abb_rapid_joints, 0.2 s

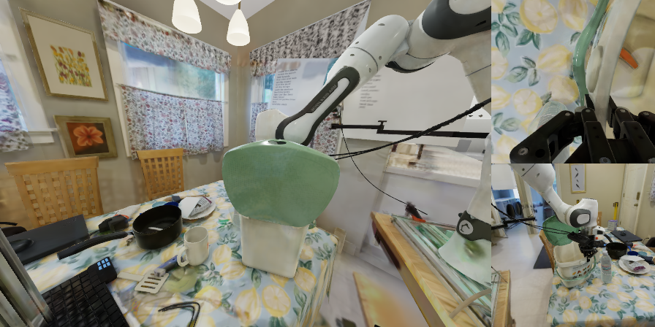R joints -19 27 19 -115 -13 139 -6, 594 2 186, -3 1 -100, -27 96 2, 19. Camera 460 522 483, 38 -89 -27, -91 -40 3
MoveAbsJ [-18.9,27.2,19.4,-115.3,-13.0,139.2,-6.2], vmax, fine, tool0;
g_MoveTo 18.6;

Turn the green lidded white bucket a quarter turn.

MoveAbsJ [-20.1,28.2,20.9,-114.3,-12.3,139.9,-8.5], vmax, fine, tool0;
g_MoveTo 0.3;
